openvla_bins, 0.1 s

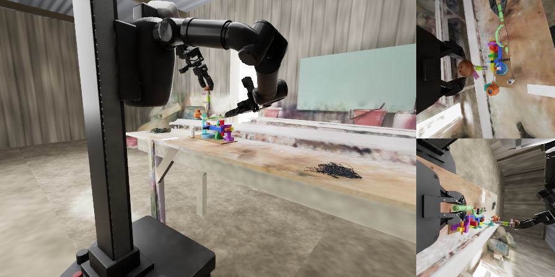R 105 -123 1147, -60 25 76, 73 -20 65, 16. L 7 -318 1368, 41 81 43, -57 -14 81, 54. Camera 258, 0 -98 -18

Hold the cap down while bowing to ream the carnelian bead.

125 128 132 129 137 131 0 128 128 128 128 128 128 107
